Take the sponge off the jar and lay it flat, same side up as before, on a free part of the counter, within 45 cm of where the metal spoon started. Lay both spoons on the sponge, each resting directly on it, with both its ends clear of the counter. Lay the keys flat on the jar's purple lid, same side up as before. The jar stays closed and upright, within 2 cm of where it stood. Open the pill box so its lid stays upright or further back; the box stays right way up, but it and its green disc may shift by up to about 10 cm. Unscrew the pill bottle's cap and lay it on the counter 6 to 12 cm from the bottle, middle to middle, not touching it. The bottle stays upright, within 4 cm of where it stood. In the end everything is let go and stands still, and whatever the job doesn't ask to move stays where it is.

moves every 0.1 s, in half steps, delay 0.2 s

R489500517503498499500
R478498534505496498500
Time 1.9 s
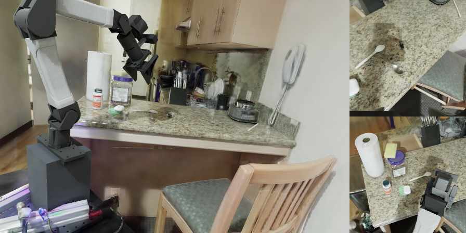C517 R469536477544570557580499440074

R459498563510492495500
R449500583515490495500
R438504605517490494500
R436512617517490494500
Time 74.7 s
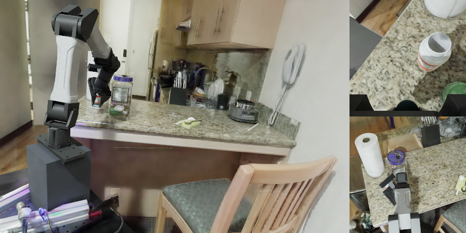C517 R413578503458579545578507562036

R503534514506506496490
R502530507504504495490
R501528503503504497490
R500524500
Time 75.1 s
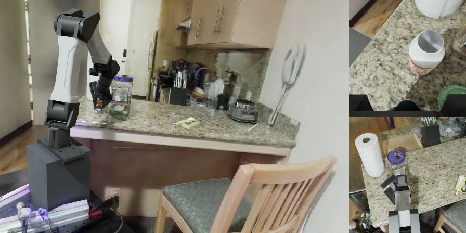C517 R414583507460578549580504560036

R499518497
R499512497
R499510497
R500512494
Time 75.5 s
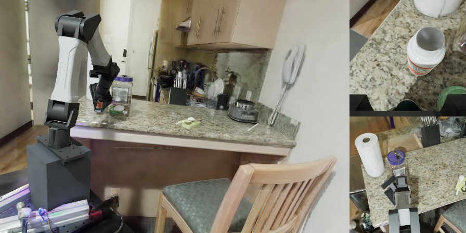C517 R414584507460577550580503559036

R500512494
R500510494
R499506497
hold
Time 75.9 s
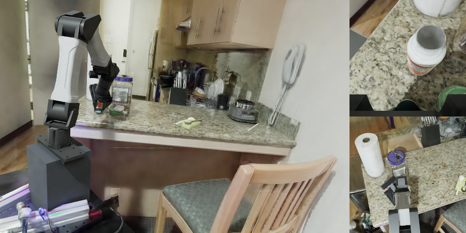C517 R414586506461578550581503559036

hold
hold
hold
hold
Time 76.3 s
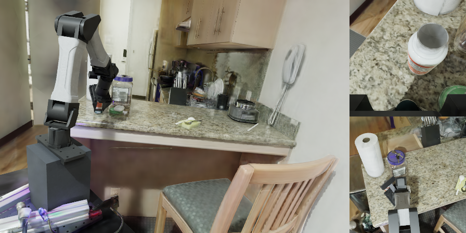C517 R414586507462578550581502559036

R501500498500498500538
R501500498500498500538
R501500498500498500536
R501500498500500500515
hold
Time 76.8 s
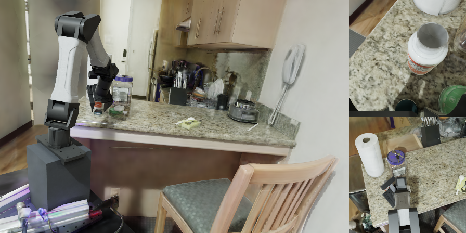C517 R414586507462578550581502559076

hold
hold
hold
hold
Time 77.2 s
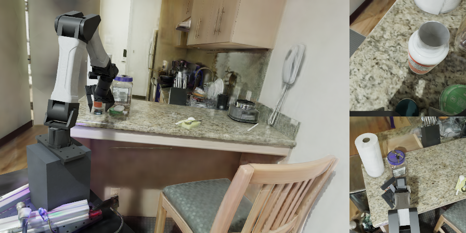C517 R414586506462578550581502559074

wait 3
R500480500
R500464500
R501434503
R503400508503498499500
R541394528504478495500
R574406537501458492500
R603446533495442492500
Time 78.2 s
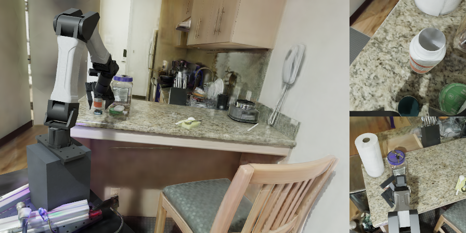C517 R414577508461579548580502560074

R609494518483432489500
R586524494475426493500
R566526485474424494500
R542512480482434497500
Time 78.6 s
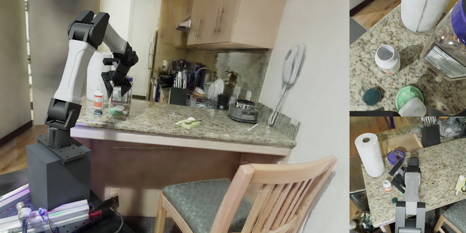C517 R436569520457581540563495577074

R525502480485444499500
R504498474489460502500
R495498474490476503500
R492502477492486503500
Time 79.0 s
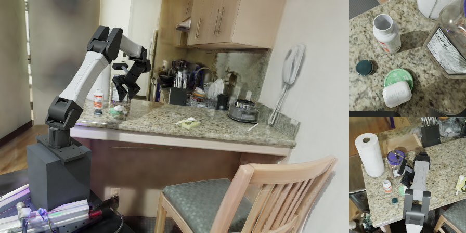C517 R444571521452585522540499592074

R494502487494492504500
R496502494497494503500
hold
hold
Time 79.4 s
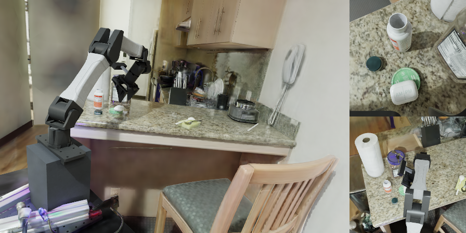C517 R443571518449585517535502594074

hold
hold
hold
hold
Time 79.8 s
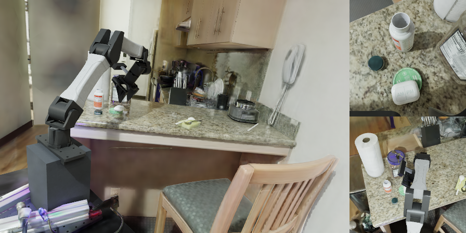C517 R443571517449584515533503594074

hold
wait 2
R486510503501484498493
R467518507501468496493
R464528505500460496500
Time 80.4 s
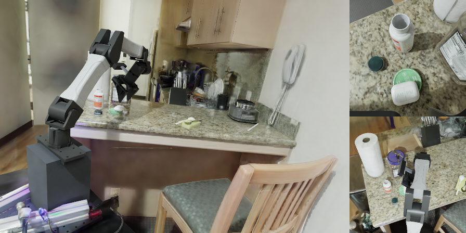C517 R443571518448584515532503595069

R459534501498458495500
R474530496498470495500
R490524492498482495500
R503518493500490496500
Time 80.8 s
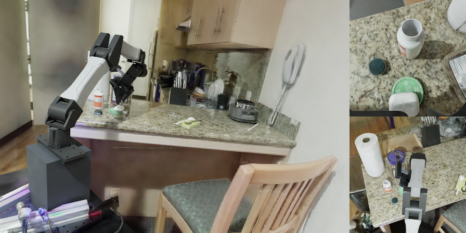C517 R436576519446584506514502599067

R505520491498494495500
R505524491498496495500
R507528492498498495500
R507522492
